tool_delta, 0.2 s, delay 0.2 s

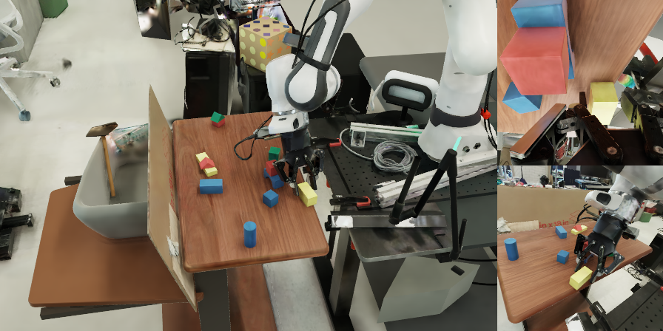R 143 893 963, 20 87 -44, 92 -1 40, 49. Camera 913, 0 64 76, 100 0 0

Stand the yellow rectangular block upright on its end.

R500499501500503500461
